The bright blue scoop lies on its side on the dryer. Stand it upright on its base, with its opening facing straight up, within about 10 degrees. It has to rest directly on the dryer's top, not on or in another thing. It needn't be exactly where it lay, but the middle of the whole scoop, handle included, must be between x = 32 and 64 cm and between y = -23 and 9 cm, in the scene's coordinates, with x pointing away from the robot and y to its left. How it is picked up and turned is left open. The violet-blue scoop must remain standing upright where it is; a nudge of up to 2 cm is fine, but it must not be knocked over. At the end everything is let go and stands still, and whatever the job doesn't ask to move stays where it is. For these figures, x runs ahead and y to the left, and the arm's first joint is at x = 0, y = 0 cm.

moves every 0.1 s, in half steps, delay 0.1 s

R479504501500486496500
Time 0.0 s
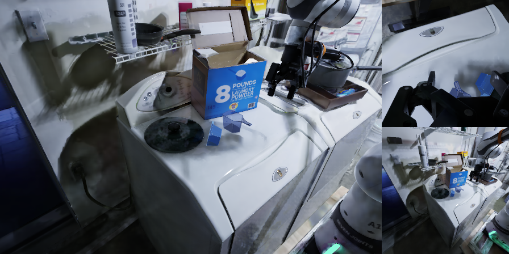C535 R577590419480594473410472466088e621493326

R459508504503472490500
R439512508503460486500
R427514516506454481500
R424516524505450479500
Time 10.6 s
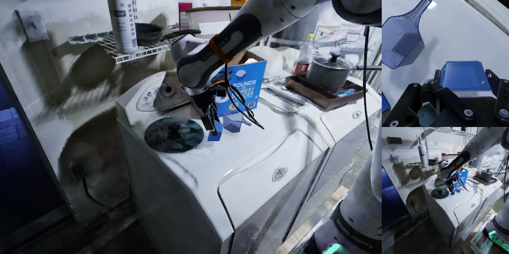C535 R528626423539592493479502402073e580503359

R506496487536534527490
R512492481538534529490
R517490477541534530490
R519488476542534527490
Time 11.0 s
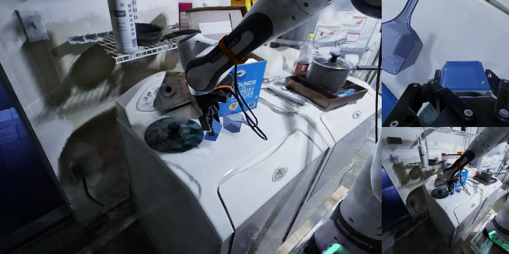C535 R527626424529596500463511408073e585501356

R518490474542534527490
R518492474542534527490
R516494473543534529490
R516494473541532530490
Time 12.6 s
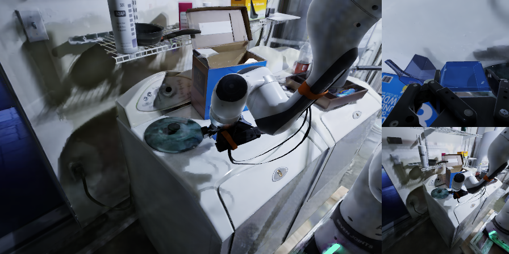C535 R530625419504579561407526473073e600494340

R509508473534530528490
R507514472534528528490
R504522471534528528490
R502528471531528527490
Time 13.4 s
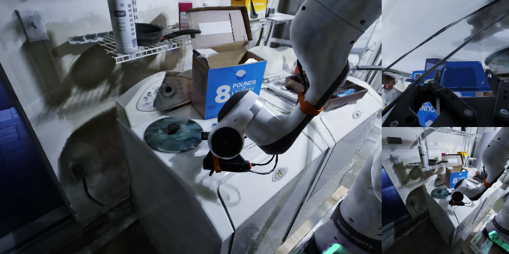C535 R532627417512556582401505511073e592495342

R491542486505502509490
R491538486502498506490
R490536484501496504490
R491534482500494504490
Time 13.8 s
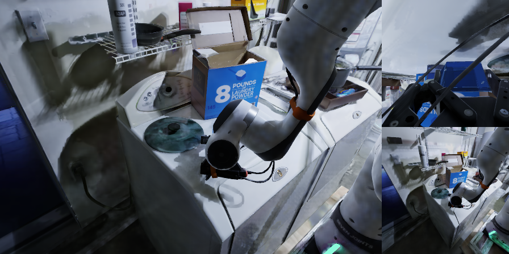C535 R533631417514553584401502515073e587497345

R491534482499494503490
R491534482499494503490
R494528483499494503490
R493524481499494503490
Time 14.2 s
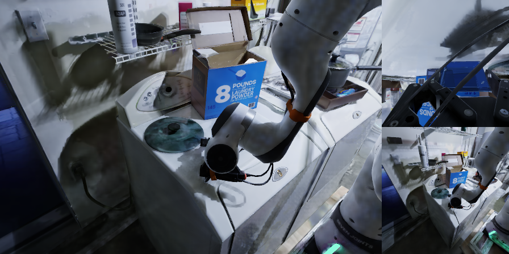C535 R532634417514553584401501516073e585498347

R493518481499494503490
R493516481499492503490
R493514481499492503490
R493514481499494503490
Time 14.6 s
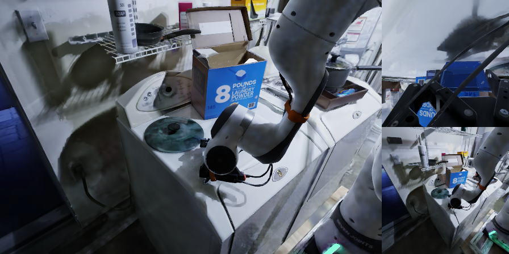C535 R532634418514552584401501515073e584499348

R498514482
R501512485
R504512488
R507510489
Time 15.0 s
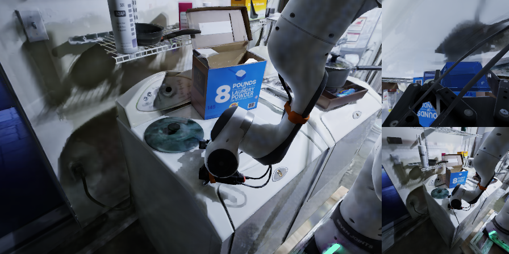C535 R531635416511552585401500513072e583499348

R507510491
R507508495497500499460
R503500501498500501460
R496494506499500503460
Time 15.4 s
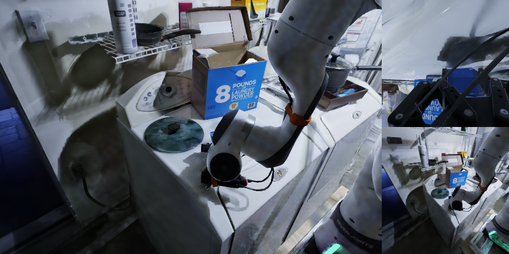C535 R532637415511553584401501513049e583499348

R500500500500500500460
R500500500500500500463
R502500499500500500472
R502502499500500500481
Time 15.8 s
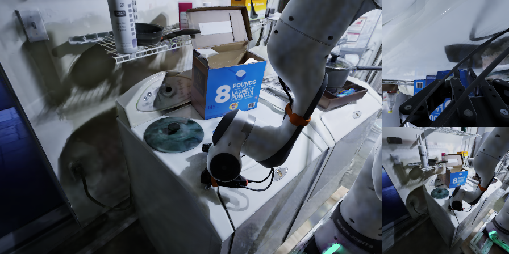C535 R532637415511553584401501513015e583499348

R502502499500500500490
hold
hold
hold
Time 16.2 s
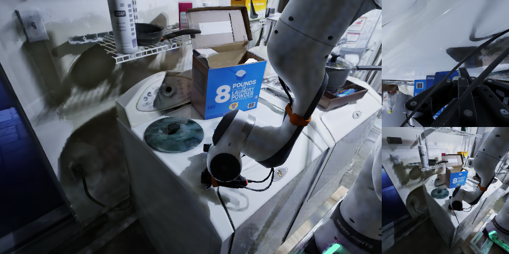C535 R532637414511553584401501513000e583499348

R500492487500500500540
R497482474500500500540
R494464455500500500540
R495446440500502500540
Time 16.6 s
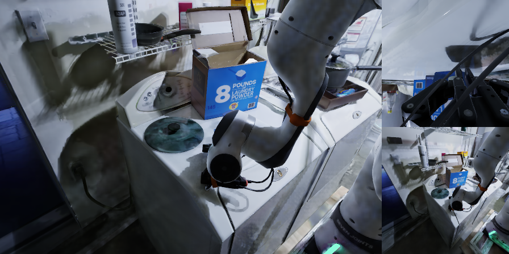C535 R531637413511553584401501512016e583499347

R497416439501500497540
R502392448503500497540
R509378467503500497540
R514376480503500497540
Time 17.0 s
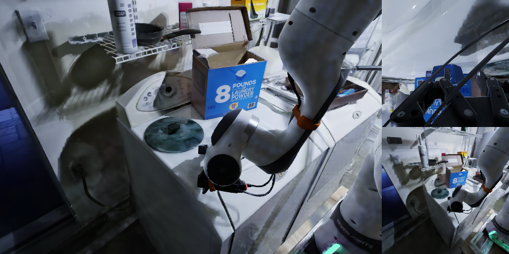C535 R529630405511554583401500513050e588496340

R516406490503500497534
R517438494500500496525
R517468494500500496517
R512484493498500494508
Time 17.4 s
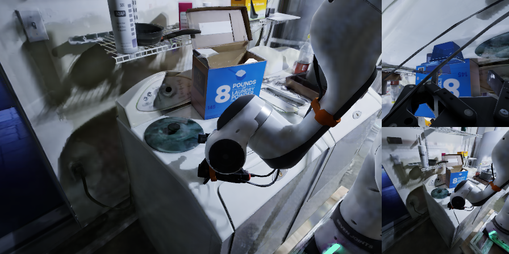C535 R529618404510552585401499513084e599493332

R511490494
R506490493
R504488494
R503490497
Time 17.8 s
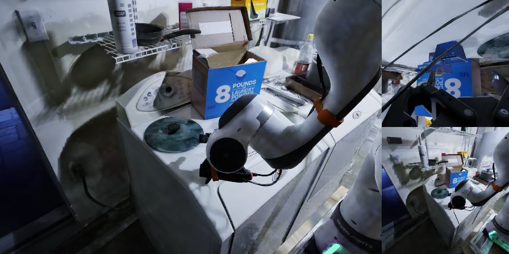C535 R530617403512553584401501513088e600493331

R502492499
hold
hold
hold
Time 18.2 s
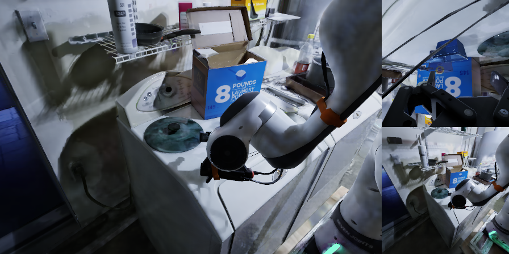C535 R531616403512553584401502513088e602493330

hold
hold
hold
hold
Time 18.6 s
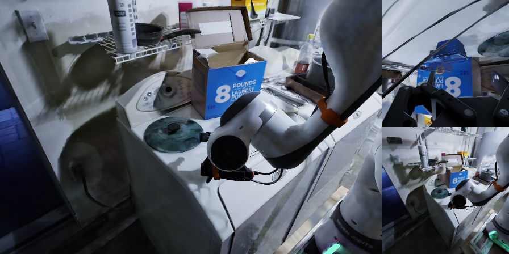C535 R531616403512553584401502513088e602493330

hold
hold
hold
hold
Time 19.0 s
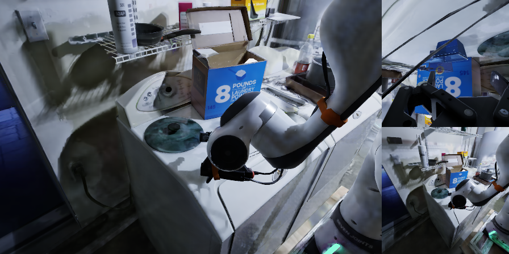C535 R531616403512553584401502513088e602493330

hold
hold
hold
hold
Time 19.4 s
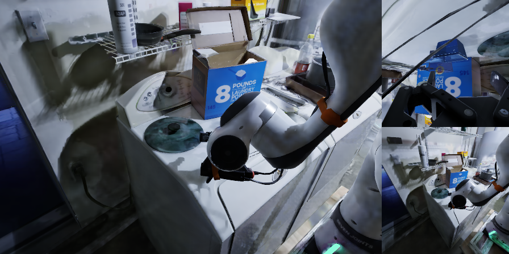C535 R531616403512553584401502513088e602493330

done
